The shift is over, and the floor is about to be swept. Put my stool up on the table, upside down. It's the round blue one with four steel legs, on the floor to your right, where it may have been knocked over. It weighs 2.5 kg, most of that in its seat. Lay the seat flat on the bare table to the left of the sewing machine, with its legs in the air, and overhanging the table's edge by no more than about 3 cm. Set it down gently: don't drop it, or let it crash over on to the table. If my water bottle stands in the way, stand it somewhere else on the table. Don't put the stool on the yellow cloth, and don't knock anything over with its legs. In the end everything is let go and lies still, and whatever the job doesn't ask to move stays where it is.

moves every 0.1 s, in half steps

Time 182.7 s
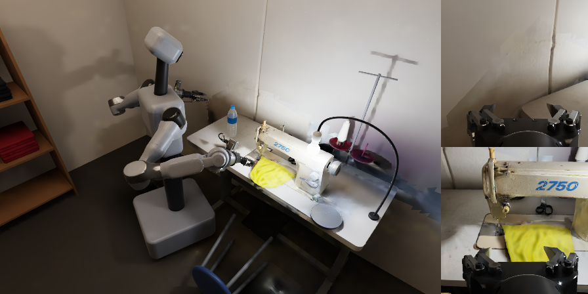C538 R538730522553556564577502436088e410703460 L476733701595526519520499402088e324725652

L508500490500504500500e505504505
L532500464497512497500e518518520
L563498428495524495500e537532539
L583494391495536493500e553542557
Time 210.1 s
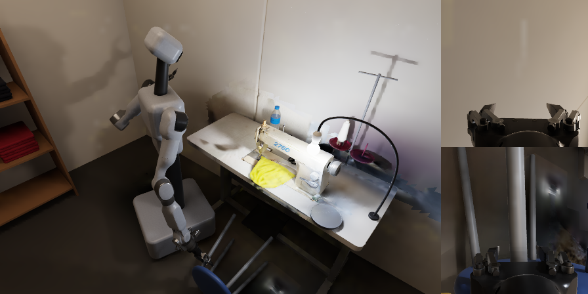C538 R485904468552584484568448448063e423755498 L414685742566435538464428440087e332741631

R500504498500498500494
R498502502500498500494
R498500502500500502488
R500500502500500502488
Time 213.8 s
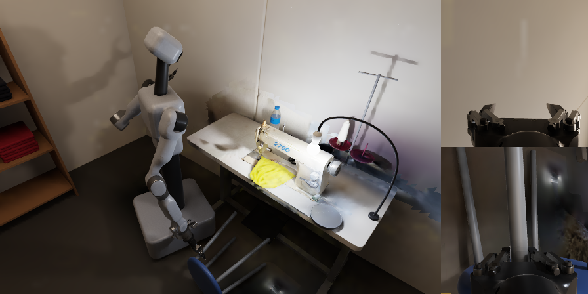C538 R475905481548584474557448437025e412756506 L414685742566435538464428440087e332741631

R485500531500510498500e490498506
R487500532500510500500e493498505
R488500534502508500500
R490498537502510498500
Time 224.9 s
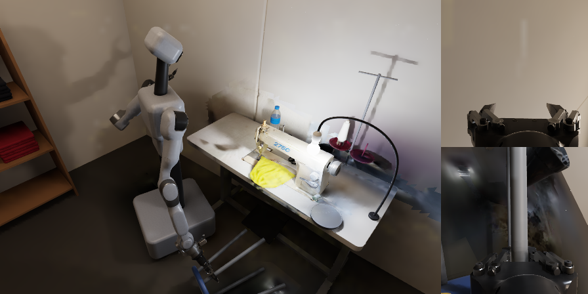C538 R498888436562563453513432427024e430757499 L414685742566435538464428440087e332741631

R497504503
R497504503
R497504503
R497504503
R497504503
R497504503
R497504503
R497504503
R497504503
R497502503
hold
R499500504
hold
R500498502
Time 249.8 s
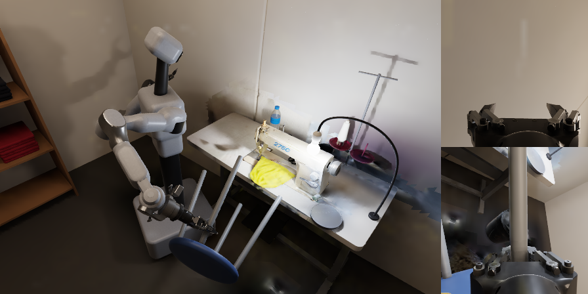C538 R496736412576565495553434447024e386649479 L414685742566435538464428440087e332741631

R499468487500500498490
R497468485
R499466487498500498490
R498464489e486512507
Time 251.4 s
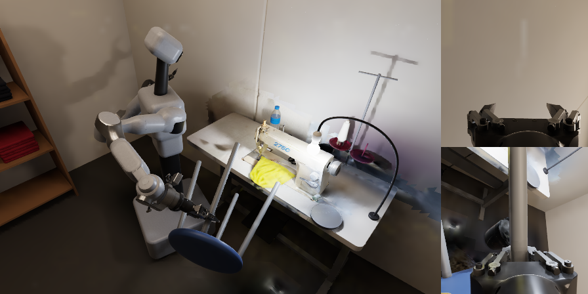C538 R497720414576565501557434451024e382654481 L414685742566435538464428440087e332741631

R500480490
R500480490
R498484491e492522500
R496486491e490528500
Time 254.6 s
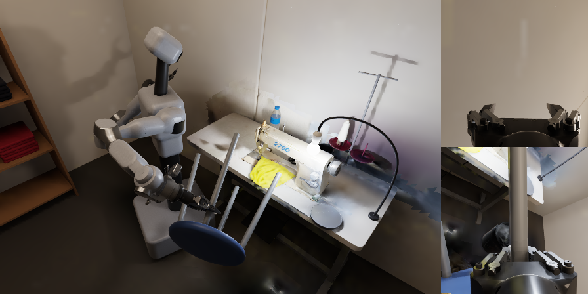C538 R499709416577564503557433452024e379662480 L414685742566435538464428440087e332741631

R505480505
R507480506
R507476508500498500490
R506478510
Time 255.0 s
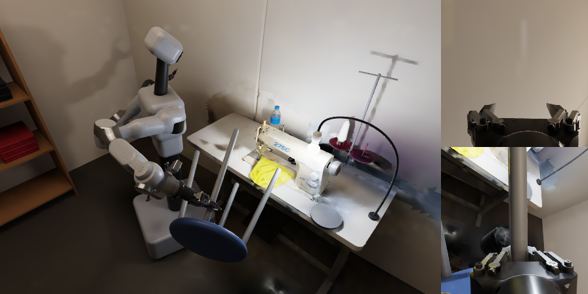C538 R500705417577564504558433453024e380663480 L414685742566435538464428440087e332741631

R506478510500496502490e503508497
R506478510e501512494
R507478508
R507480508
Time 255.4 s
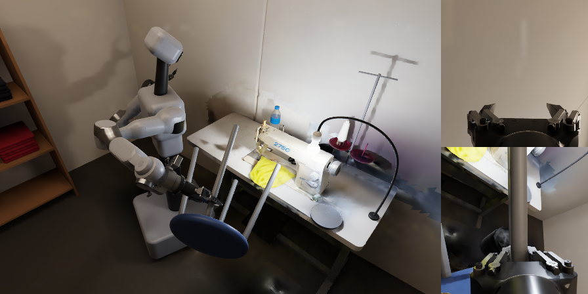C538 R500700419577564505559433454024e380663479 L414685742566435538464428440087e332741631

R506480511500498500490
R505480513
R506480511498498500490
R506478511e503504497
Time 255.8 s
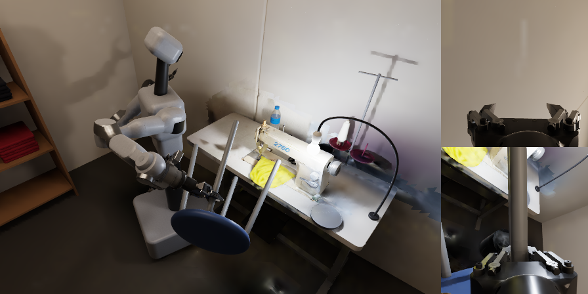C538 R502696421577564505559433455024e380661480 L414685742566435538464428440087e332741631

R506480511500498502490e503504497
R508480512
R510480512
R507480514500498500490
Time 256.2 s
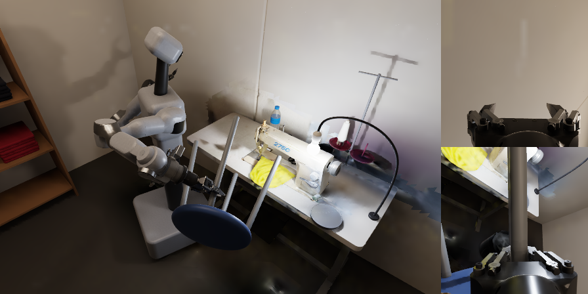C538 R503692423577564506560433456024e380661479 L414685742566435538464428440087e332741631

R505482513
R505484513
R506482511
R505480513500498500490
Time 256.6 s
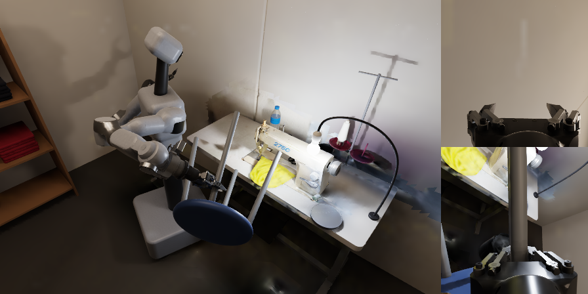C538 R504688426577564507560433456024e381659480 L414685742566435538464428440087e332741631

R505482513
R506484511
R506484511
R505482513
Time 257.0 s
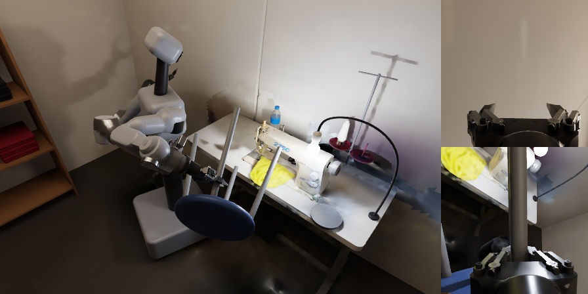C538 R505684429577564508560433457024e381657480 L414685742566435538464428440087e332741631

R505482513
R505484513
R505486513500498500490e500500498
R505486513e500500498
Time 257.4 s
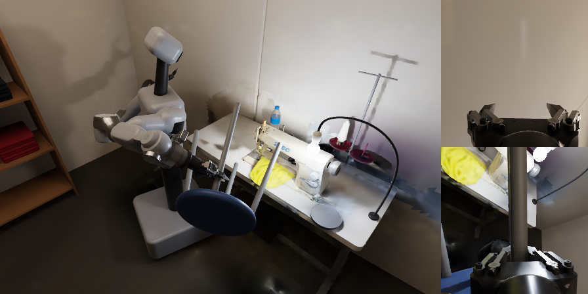C538 R506681432576564509561433457024e381656481 L414685742566435538464428440087e332741631

R505484513
R507484514
R507484514
R505486513
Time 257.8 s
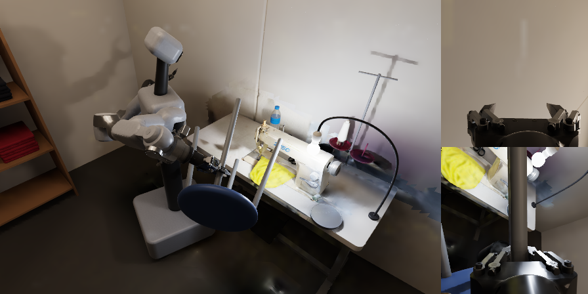C538 R508678436576564509561433458024e381655481 L414685742566435538464428440087e332741631

R505484513
R505486513
R506486511
R506486511
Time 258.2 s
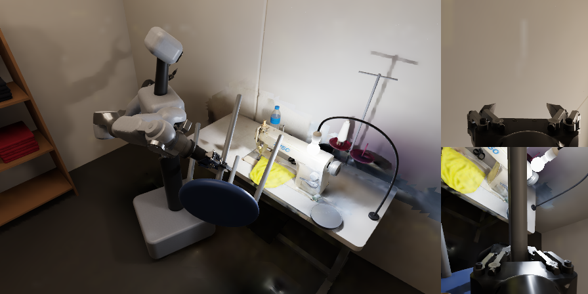C538 R509675440576564509561433458024e381653482 L414685742566435538464428440087e332741631

R506484511e503502497
R506484511500500500490e503504497
R505486513
R505490513
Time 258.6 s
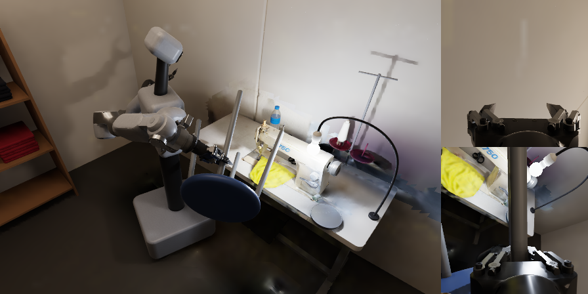C538 R511672443576564510561433458024e381652482 L414685742566435538464428440087e332741631

R505488513
R506488511
R504486511
R506486511
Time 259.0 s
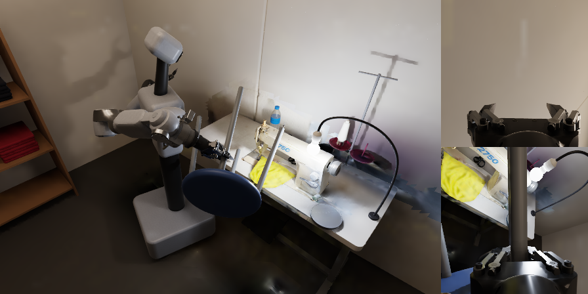C538 R512669447576564510562434458024e381651483 L414685742566435538464428440087e332741631

R506486511500500500490e503504495
R506486510e504508493
R504488511
R504490511
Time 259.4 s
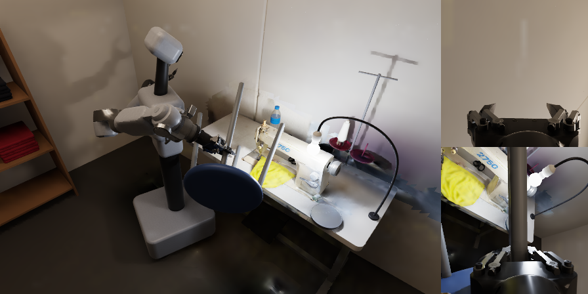C538 R513666451576564511562433459024e382651482 L414685742566435538464428440087e332741631

R503490513
R506488511498500500490
R504486509
R505488507
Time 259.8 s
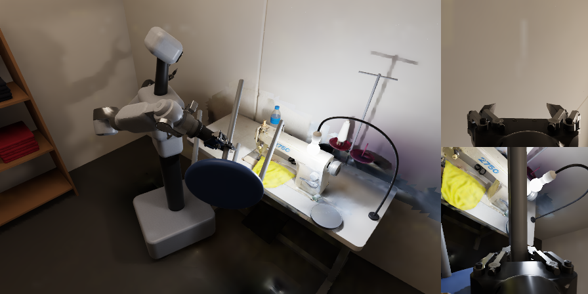C538 R515664455576564512563433460024e382650483 L414685742566435538464428440087e332741631

R504488509e501506494
R505488507500502498490e504508493
R503490505
R502494502
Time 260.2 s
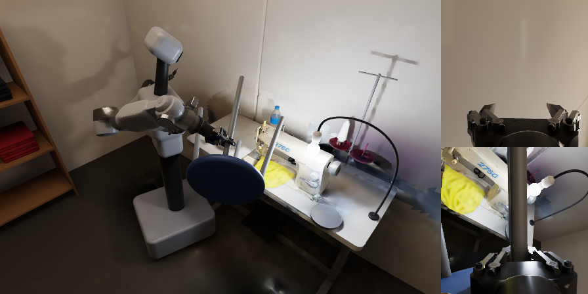C538 R516662459576564512563433460024e382650483 L414685742566435538464428440087e332741631

R502494500500500500490
R500496498
R501496496
R501496496
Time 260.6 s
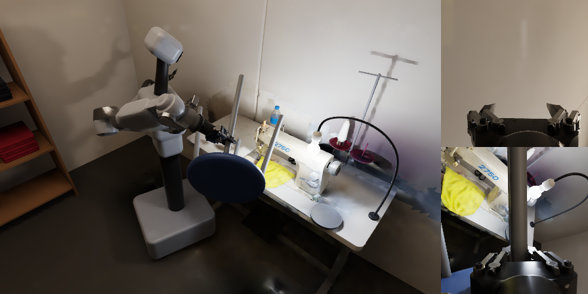C538 R516661461576564513563433461024e382649483 L414685742566435538464428440087e332741631

R499498494e504508493
R499498494e504510491
R499498494
R499498494
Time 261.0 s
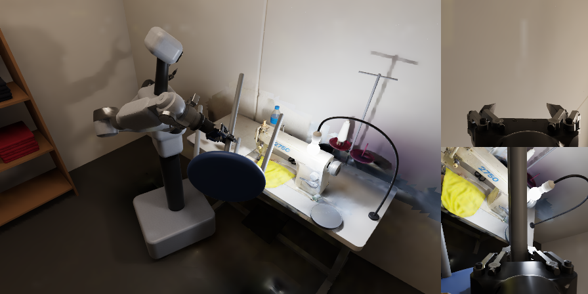C538 R516660462576564513563433461024e382650482 L414685742566435538464428440087e332741631

R500500492
R500500490
R500500490
R498500489
R498500489
R500500490
R500500490
R500500492
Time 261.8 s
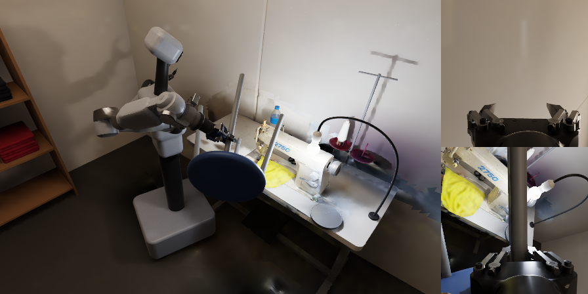C538 R516660461576564512563433461024e382650482 L414685742566435538464428440087e332741631

R499500496
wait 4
R500498500
R502498502
R501496504
R501496506
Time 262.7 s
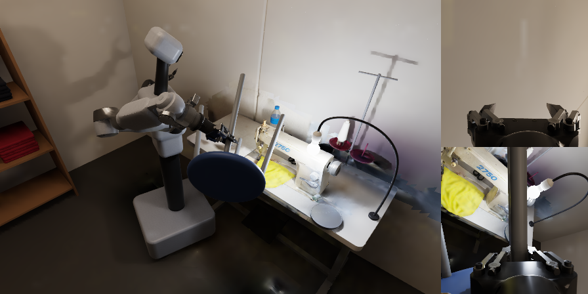C538 R516660461576564512562433460024e382650482 L414685742566435538464428440087e332741631

R502494511
R503494513
R504494517500496500490
R504494517e506502493
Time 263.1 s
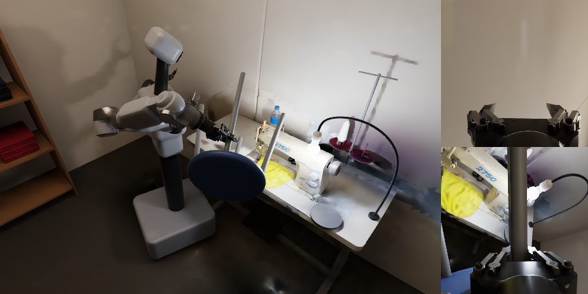C538 R517659462576563512562433460024e382650482 L414685742566435538464428440087e332741631

R504494519
R502494521
R502496521
R503494523500496502490
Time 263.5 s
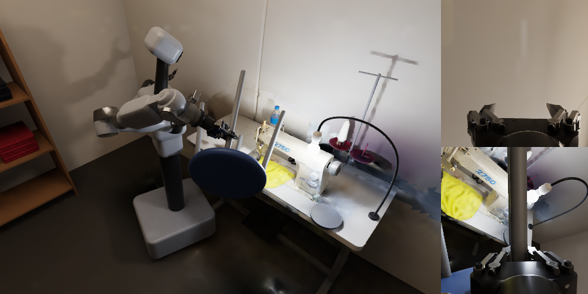C538 R517658464576563512562433460024e383650482 L414685742566435538464428440087e332741631

R503494523
R503494525
R505494526500496502490
R504492528
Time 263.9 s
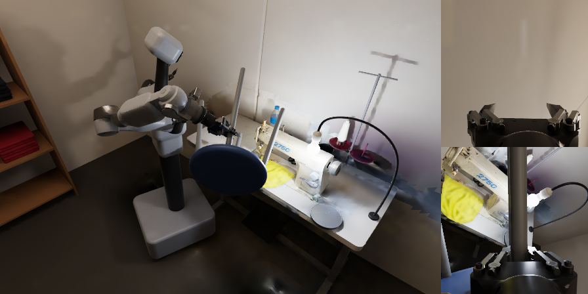C538 R518656467576563513563433460024e383649482 L414685742566435538464428440087e332741631

R504492528
R504492529500496502490e506500493
R504492529e508502492
R504490528498494502490
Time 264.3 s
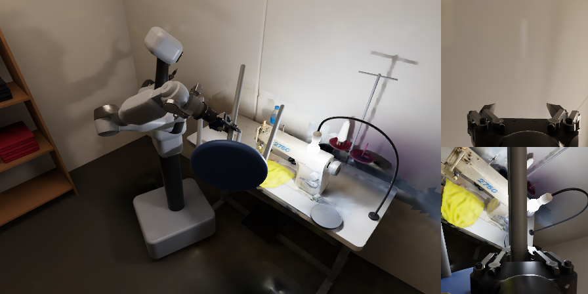C538 R519654472576564514563433461024e384648481 L414685742566435538464428440087e332741631

R502492527
R504492529
R504492529500496500490
R502494527
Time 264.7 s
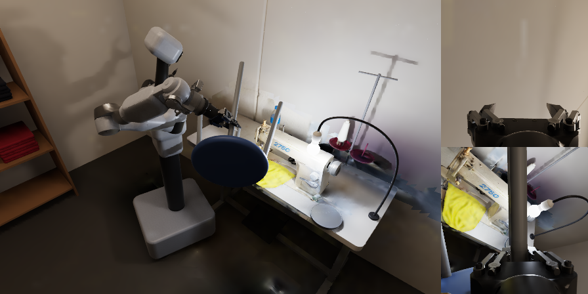C538 R520652476575564516564433463024e385647481 L414685742566435538464428440087e332741631

R503492525500496500490
R504490528
R504490528
R504492528498496502490
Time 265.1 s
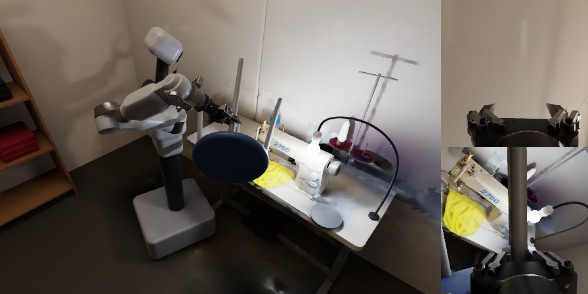C538 R520650481575564517565433464024e385646482 L414685742566435538464428440087e332741631

R503492525
R503492525500496502490
R502494527e508500492
R503494525500496500490e508502492
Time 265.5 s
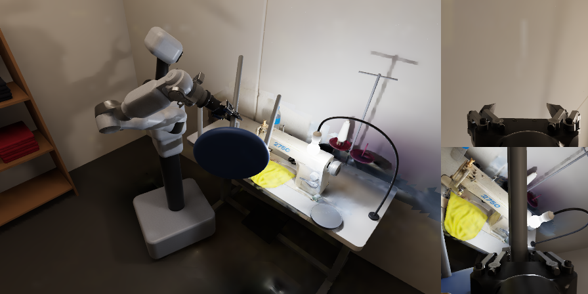C538 R521648485575564518565433465024e386644481 L414685742566435538464428440087e332741631

R503494525
R503494525500496500490
R502492527
R503492525498496502490
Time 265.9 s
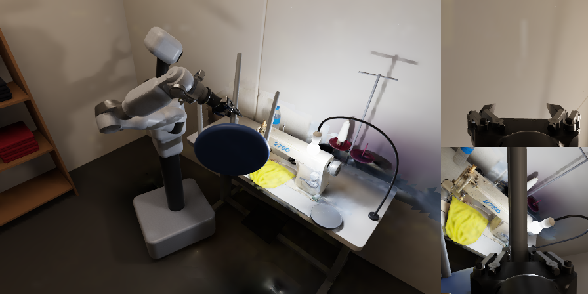C538 R522646490575564519566433466024e387644481 L414685742566435538464428440087e332741631

R503492525
R503492525500496500490
R503494525e508500493
R503494525500496502490
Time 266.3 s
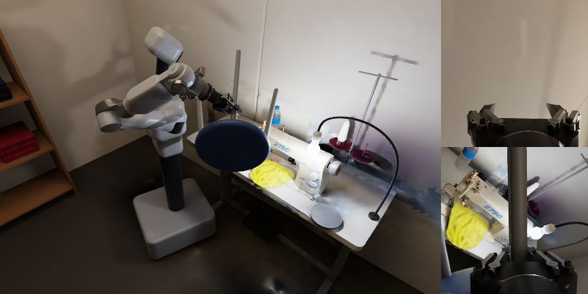C538 R522645495574564521567433467024e388642481 L414685742566435538464428440087e332741631

R503494523
R501494523500496502490
R501494523
R501494525500496500490
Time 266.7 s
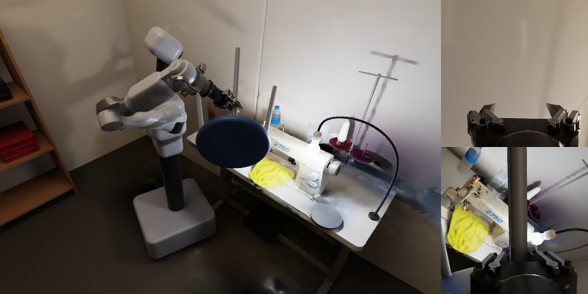C538 R523643499574564522568433469024e389641481 L414685742566435538464428440087e332741631

R501494525
R503494523500496500490
R503494523
R503494523498496500490
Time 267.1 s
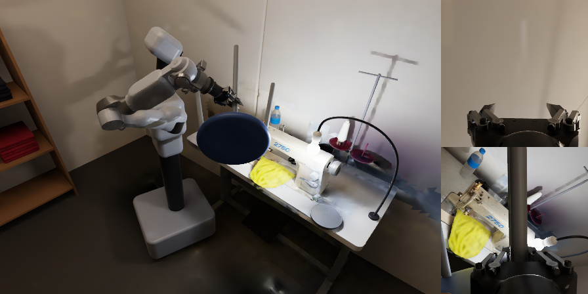C538 R523642504573564524568433470024e390640481 L414685742566435538464428440087e332741631

R503494523
R503494523500496502490
R503494523e512496492
R502492521500496500490e510498492
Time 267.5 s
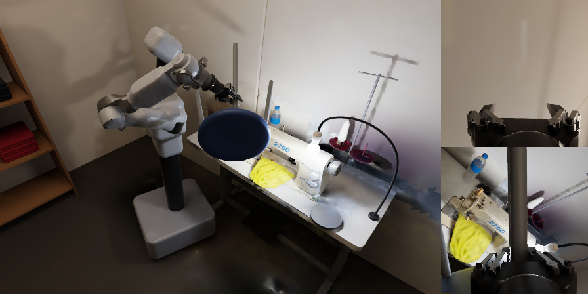C538 R524640509572564526569433472024e391638481 L414685742566435538464428440087e332741631

R500492520
R500494520500496500490
R501494523
R502494521500496500490
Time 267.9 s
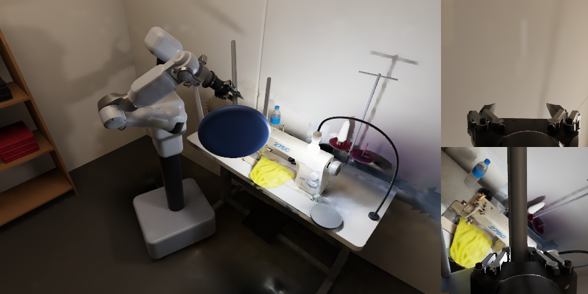C538 R523639514572564527570433473024e392637481 L414685742566435538464428440087e332741631

R504494521
R504494521500496500490
R504494521
R502496521500496500490
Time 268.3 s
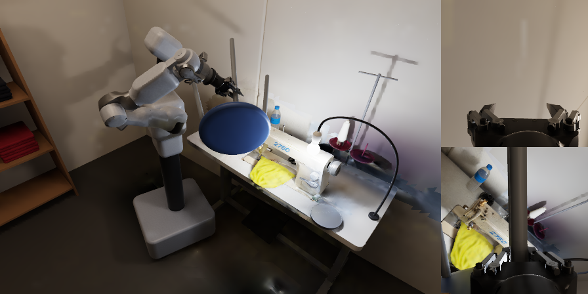C538 R524637518571564529570433475024e393636481 L414685742566435538464428440087e332741631

R502496521
R502494521498496500490
R502494521
R502494519500496500490
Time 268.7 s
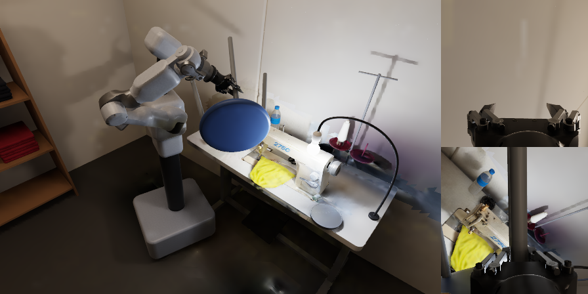C538 R524636523570564531571433477024e394634481 L414685742566435538464428440087e332741631

R504494521
R504494519500496500490
R502494517
R503496515500496500490
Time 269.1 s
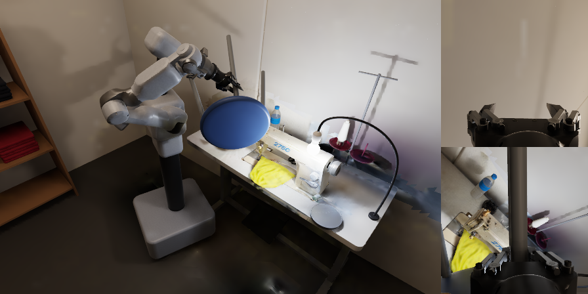C538 R524636528569564533571433479024e396633481 L414685742566435538464428440087e332741631

R503494515
R503496507
R501494504
R503494503500498500490
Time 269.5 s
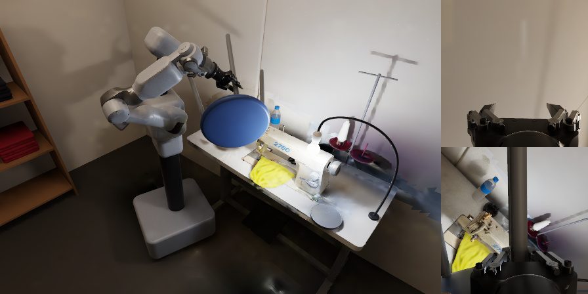C538 R524635531569564534572433480024e397632482 L414685742566435538464428440087e332741631

R502496502e508500493
R502496502
R500494502
R500494500
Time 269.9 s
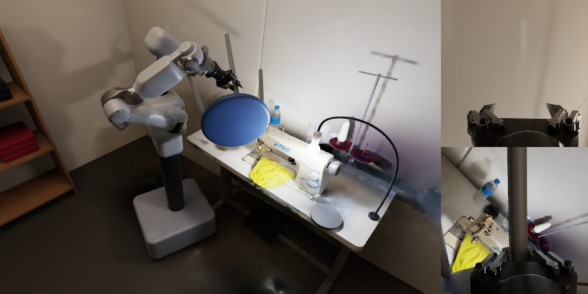C538 R524635532568565534572434481024e397631481 L414685742566435538464428440087e332741631

R502494500
R502494498500500500490
R502494498
R502494498
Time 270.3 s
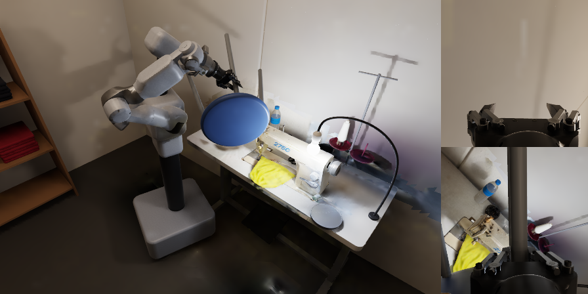C538 R524635533568565535573434482024e398631481 L414685742566435538464428440087e332741631

R501494496
R501494494
R504494493
R504494493
R504494493
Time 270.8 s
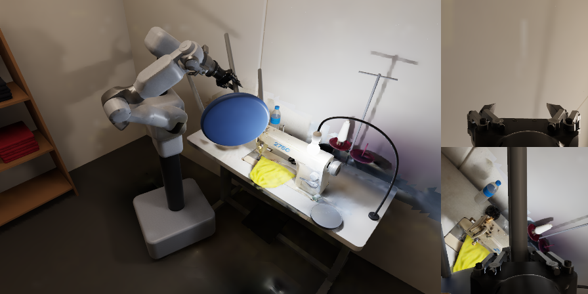C538 R524635534568565535573434482024e398630482 L414685742566435538464428440087e332741631

R502494492
R501496494
R501498496
hold
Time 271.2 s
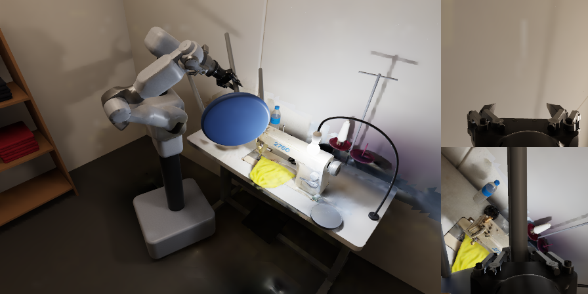C538 R524634533568565535572434482024e398630481 L414685742566435538464428440087e332741631

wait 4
R500500502
R499500504500498500490
R499500506
R498498508
R500498510
